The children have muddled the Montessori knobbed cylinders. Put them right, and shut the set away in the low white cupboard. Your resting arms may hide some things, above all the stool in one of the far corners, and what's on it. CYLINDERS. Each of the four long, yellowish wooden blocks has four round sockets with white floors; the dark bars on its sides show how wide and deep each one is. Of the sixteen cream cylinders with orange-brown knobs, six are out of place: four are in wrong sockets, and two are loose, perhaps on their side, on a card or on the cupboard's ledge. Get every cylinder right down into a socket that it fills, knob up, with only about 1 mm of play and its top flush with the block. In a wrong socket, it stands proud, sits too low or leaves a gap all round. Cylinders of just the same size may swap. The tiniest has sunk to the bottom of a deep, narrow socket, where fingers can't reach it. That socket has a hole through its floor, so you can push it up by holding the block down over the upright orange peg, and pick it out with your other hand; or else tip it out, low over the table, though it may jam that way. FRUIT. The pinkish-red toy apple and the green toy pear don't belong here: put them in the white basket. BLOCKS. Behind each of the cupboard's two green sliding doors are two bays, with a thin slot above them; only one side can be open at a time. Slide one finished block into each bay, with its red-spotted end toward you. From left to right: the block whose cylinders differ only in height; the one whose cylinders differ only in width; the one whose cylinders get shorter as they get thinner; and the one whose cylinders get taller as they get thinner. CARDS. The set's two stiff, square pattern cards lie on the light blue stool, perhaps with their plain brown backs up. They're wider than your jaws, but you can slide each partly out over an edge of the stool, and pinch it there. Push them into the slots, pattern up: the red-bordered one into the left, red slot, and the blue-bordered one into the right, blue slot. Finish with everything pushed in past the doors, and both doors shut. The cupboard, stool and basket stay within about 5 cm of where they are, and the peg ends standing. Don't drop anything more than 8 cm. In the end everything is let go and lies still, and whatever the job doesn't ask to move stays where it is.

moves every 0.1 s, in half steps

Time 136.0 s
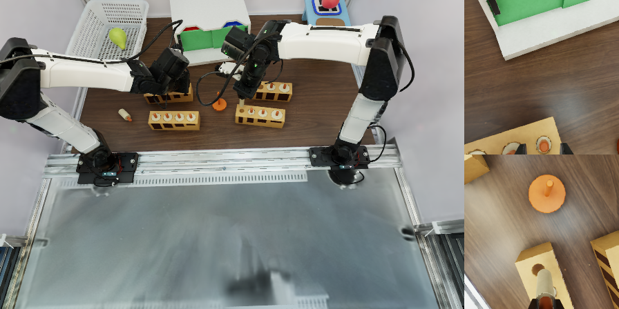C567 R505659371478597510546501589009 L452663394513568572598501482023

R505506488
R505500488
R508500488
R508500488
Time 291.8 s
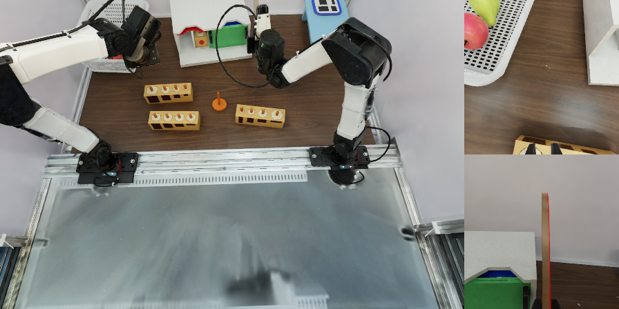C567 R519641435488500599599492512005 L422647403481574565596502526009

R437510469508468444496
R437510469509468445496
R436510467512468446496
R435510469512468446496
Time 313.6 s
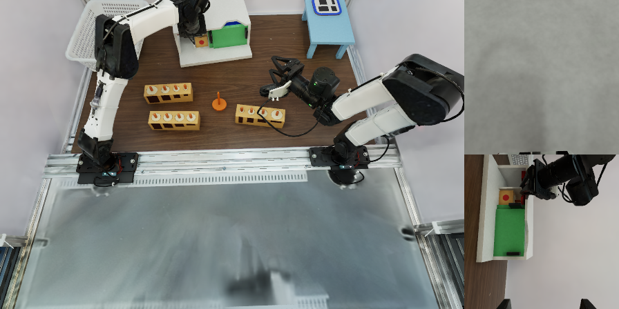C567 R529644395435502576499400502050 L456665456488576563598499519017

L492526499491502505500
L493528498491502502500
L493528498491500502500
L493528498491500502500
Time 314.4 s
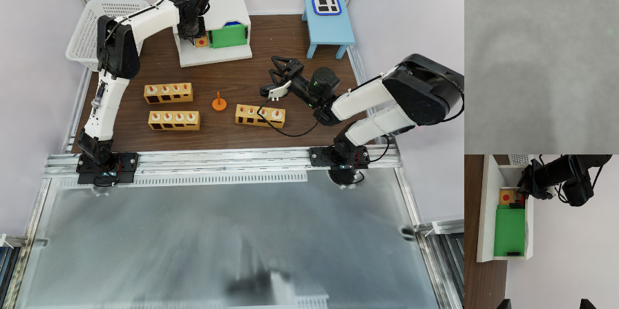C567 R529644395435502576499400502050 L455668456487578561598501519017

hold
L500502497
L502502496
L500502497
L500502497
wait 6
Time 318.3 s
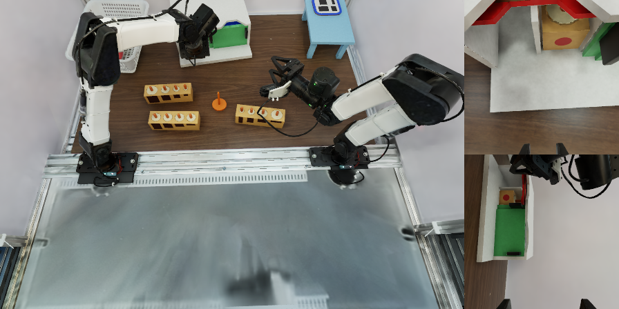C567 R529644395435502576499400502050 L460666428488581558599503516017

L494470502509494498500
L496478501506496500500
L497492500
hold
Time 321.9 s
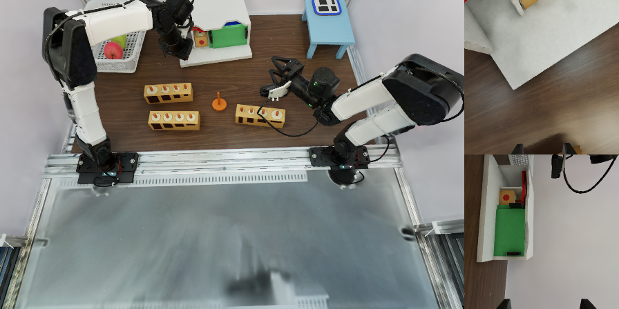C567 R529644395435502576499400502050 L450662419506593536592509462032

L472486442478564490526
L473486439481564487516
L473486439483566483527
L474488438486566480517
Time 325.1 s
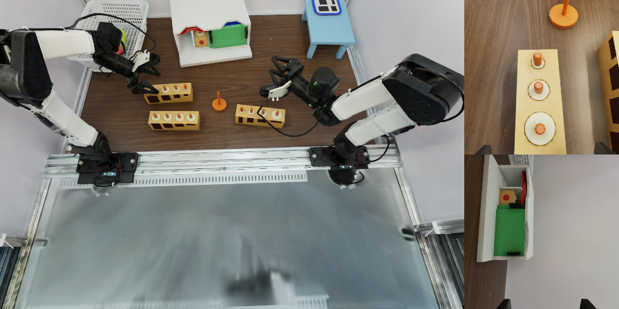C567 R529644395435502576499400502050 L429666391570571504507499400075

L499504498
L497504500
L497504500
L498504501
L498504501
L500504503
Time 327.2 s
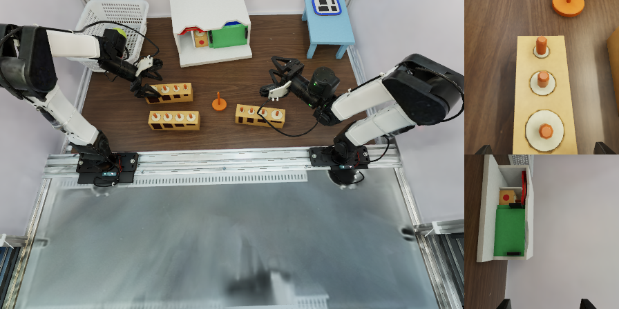C567 R529644395435502576499400502050 L429673393570571503507497400075

L495542494
L495536494
L494536492
L495536491
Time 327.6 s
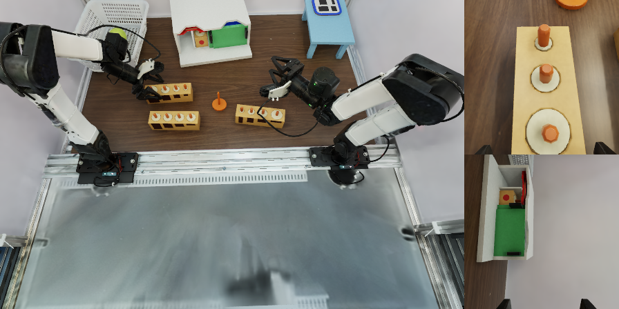C567 R529644395435502576499400502050 L429677393570571503507498400075

L495536491
L495536491
L495530488
L495524488
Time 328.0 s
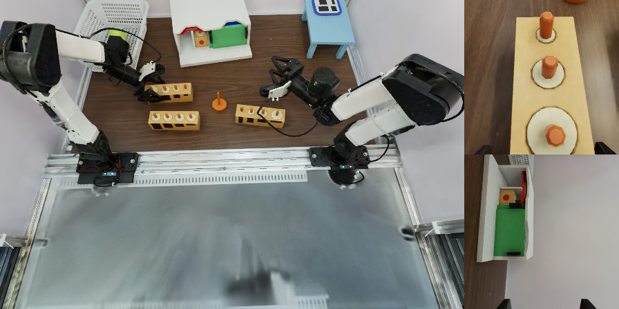C567 R529644395435502576499400502050 L429680393570571504507498400075

L495518488
L495516488
L494516487
L494516487
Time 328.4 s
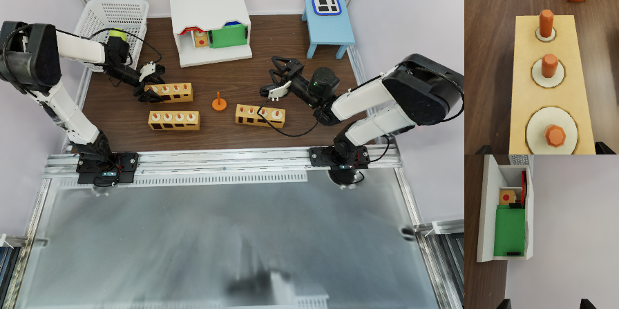C567 R529644395435502576499400502050 L429680393570571504507498400075

L495514488
L496510493
L499506498
hold
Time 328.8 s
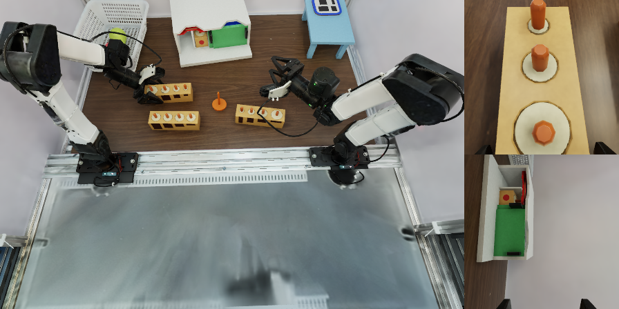C567 R529644395435502576499400502050 L429682392570571503507497400075

hold
hold
hold
L499498498500498500460
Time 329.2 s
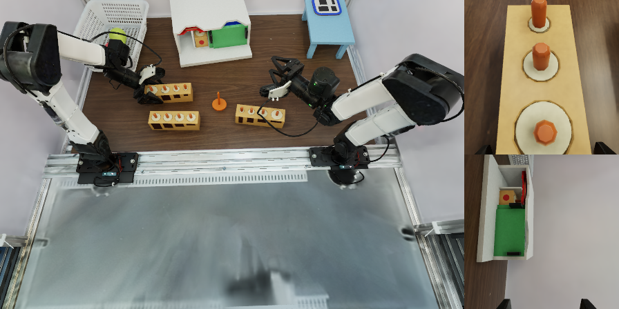C567 R529644395435502576499400502050 L429682392570571503507498400069

L499498498500498500460
L500498500500498500460
L500498497500500500460
L500498497500500500460
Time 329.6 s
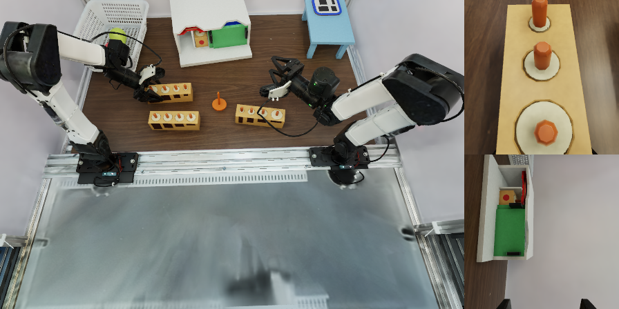C567 R529644395435502576499400502050 L429682392570571504507498400052

L500498497500500500460
L500474497
L500450497
L502430499
L503412503
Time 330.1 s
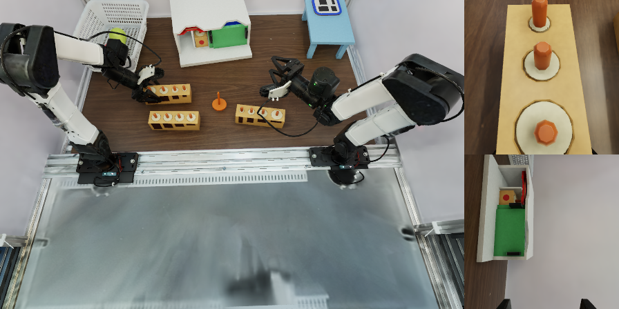C567 R529644395435502576499400502050 L427680390568573502508495400052

L507418512505500493490
L511432519508500491490
L513450518508500491490
L513458518506500492490
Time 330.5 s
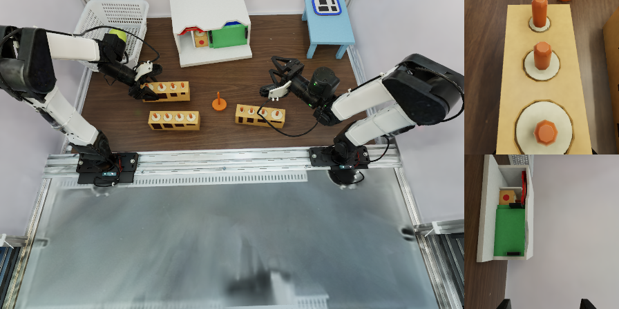C567 R529644395435502576499400502050 L427676389567574501508494400052

L512458521508500491490
L514456522509502489490
L512460521509502489490
L513466515508502491490
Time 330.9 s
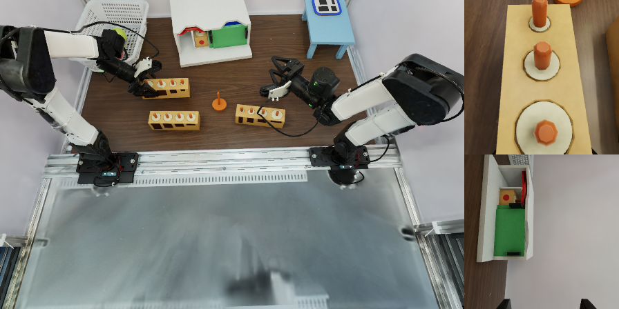C567 R529644395435502576499400502050 L427673392567574503508497400052

L509478505504502492490
L509488498501502492490
L507496496499502493490
L504498499
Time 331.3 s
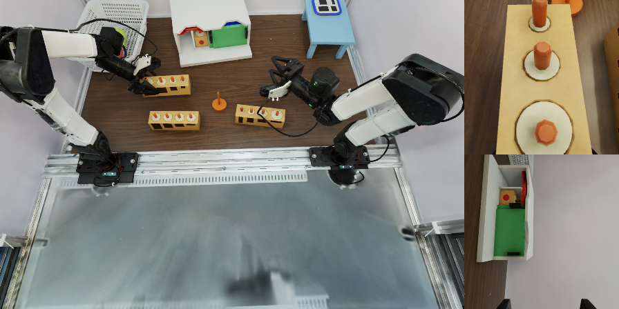C567 R529644395435502576499400502050 L428671392570572504508498400052

hold
hold
hold
L498504501
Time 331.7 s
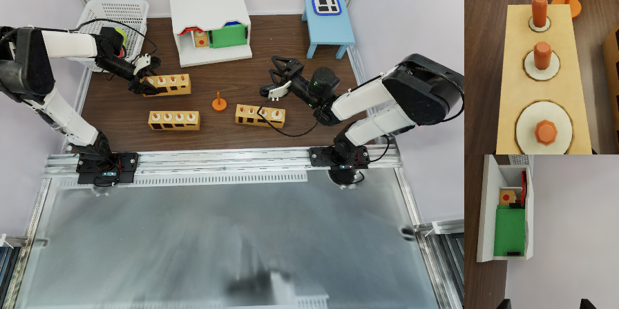C567 R529644395435502576499400502050 L429670392571571504508497400052

L500504500
L500504500
L500504500
L500504500
L500504500
hold
L500504500
L499504498
L499504498
L499504498
R520490499500504500500 L500474497
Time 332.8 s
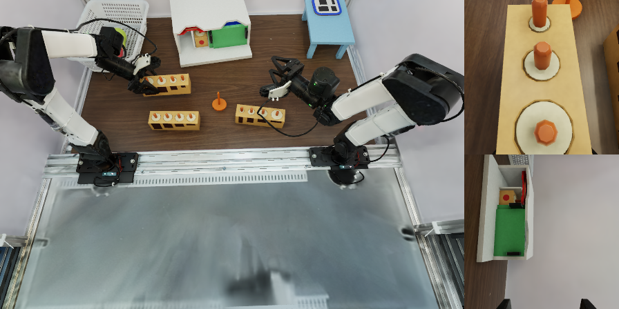C567 R529644395435502576499400502050 L429670392571571504507498400052

R540478498500510500500 L500444497
R546476496499510498500 L499434498
R560482494497514497500 L511412504501498502490
R566506494489516491500 L523404502
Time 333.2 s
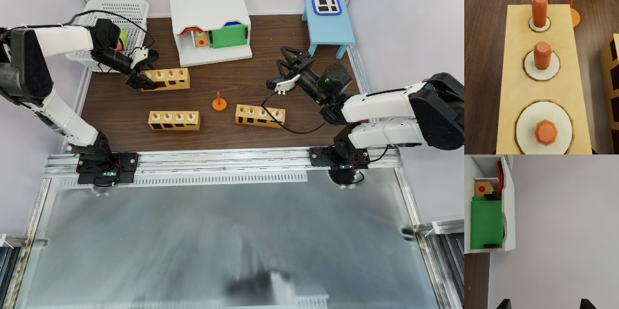C567 R535633394439493579505400495050 L429663393571571505508499400052

R573520494483518486500 L531400497
R554530496483514486500 L528424492495496504490
R551536496482514484500 L543444495494484502490
R550540500479514484500 L558464498493474504490
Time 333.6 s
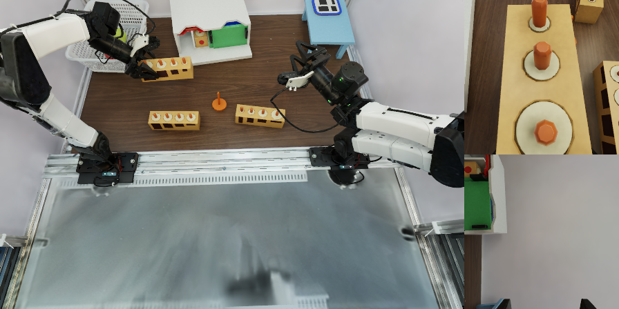C567 R544629393445493583505400495050 L435652394572570505508499400052

R562530500480518485500 L576468507494466505490
R550514497487514490500 L556476513500468506490
R536510499488512492500 L553486526502464506490
R525512502487508490500 L557494533502460506490
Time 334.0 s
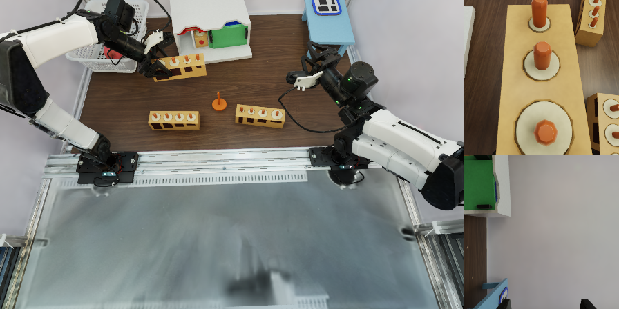C567 R552628392451494587504400496050 L446649392571570507514495401052

R533508501488510492500 L572498539505458506490
R528498500492510494500 L561496532507466505490
R517498499493506495500 L563496541508462504490
R504504499493502495500 L564500548507460505490
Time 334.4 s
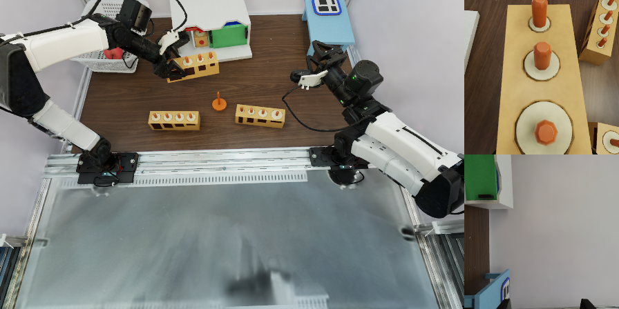C567 R556628392455498589502400499050 L457649392568572514526494404052

R501512502493500495500 L578500555509456505490
R501510502495500497500 L566494551511462504490
R501504502 L573478562516460500490
R501504502 L578462571520458496490
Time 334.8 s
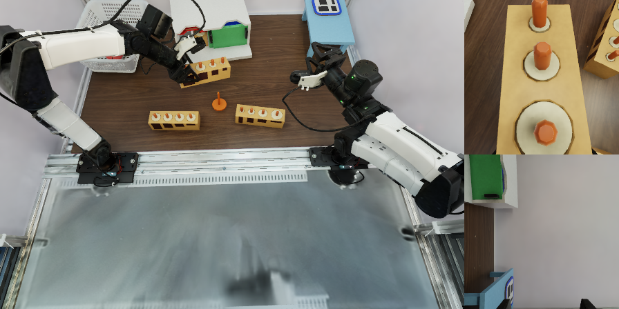C567 R556629392455500589501400501050 L467653391563576517536491407052

L593458576522454495490
L578462565522462495490
L577464561522460495490
L575462565522456495490
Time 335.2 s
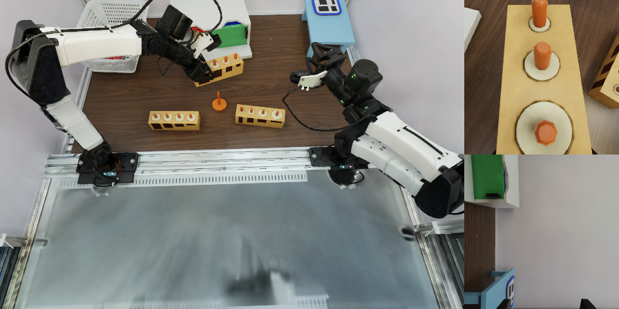C567 R556629392455501590501400502050 L478654393559577524545493411052

L590458570522452495490
L577456566523460494490
L577456561522460492490
L574458560520456493490
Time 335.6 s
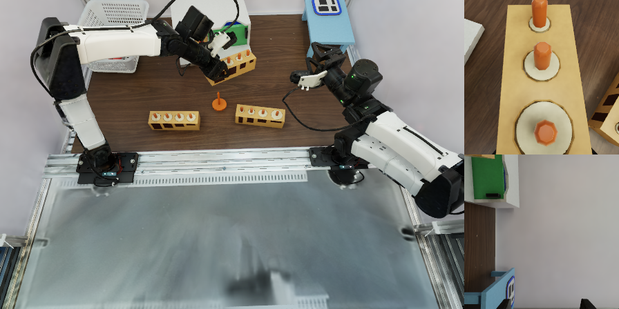C567 R556629392455501590501400502050 L491654396556577530554494416052

L588458565520452493490
L570460559522458495490
L568470550520458496490
L565476550519454497490
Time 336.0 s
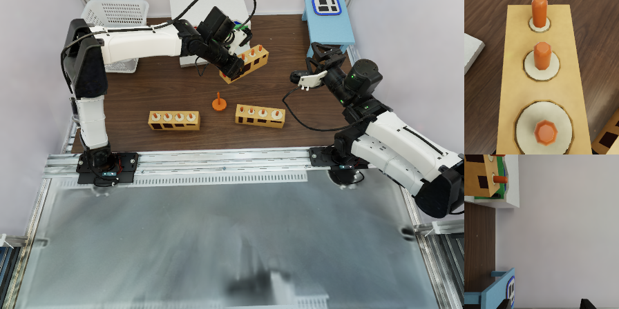C567 R556629392455501590501400502050 L503654399552577537563495422052

L579478557519448497490
L558476553520454496490
L536500543519462495490
L518522540519468495490
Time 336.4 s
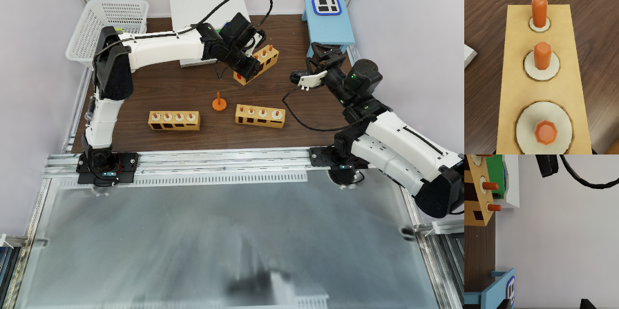C567 R556629392455501590500400502050 L513658400547578542571496429052

L522538544519470495490
L519558547520472493490
L512568545520476493490
L505560540522478492490
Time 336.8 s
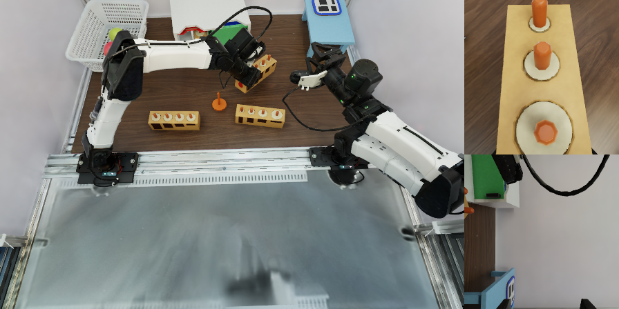C567 R556629392455501590500400502050 L514671401543580542574496432052

L508526540525480489490
L513508544527480488490
L514500545528482487490
L513500544527482488490
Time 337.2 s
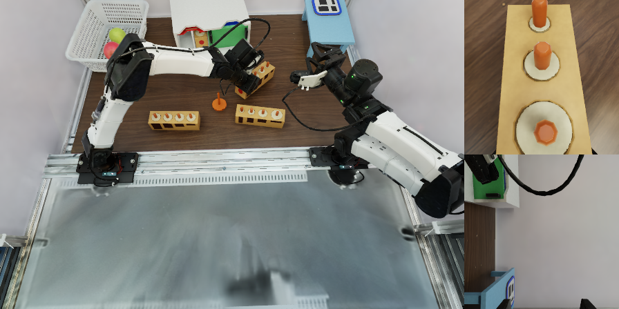C567 R556629392455501590501400502050 L515678401544579543574495433052

L508502540525482489490
L504504539523482494490
L501502538522482495490
L498506535520482496490
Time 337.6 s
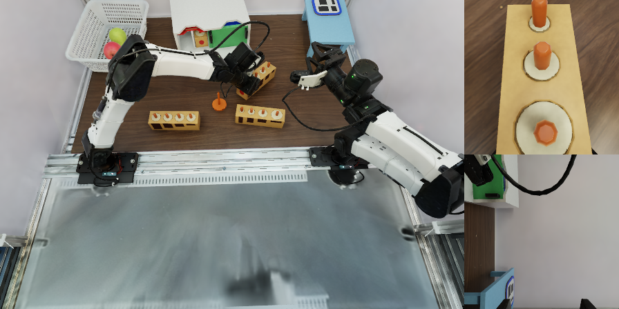C567 R556629392455501590501400501050 L516680402546577544574494433052

L497510534519482497490
L494516531520482499490
L492520530518482500490
L490518529517482501490
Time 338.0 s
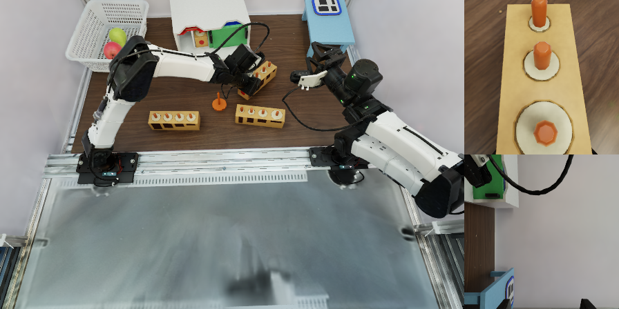C567 R556629392455501590501400501050 L517681403548575546574494433052

L488516529515482503490
L486514527515482503490
L485514526514482504490
L484514524514482504490
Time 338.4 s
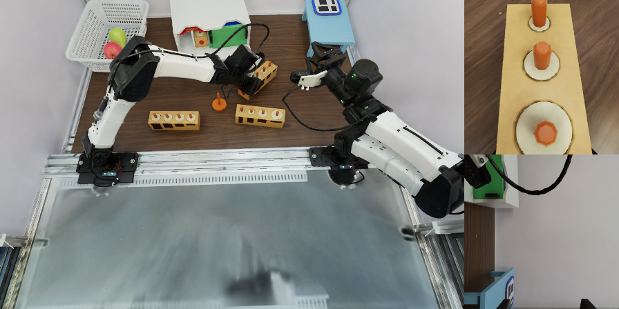C567 R556629392455501590501400501050 L517681403549574546574493433052

L484514524514482504490
L484512524514482504490
L482510523511484507490
L483508520509486508490
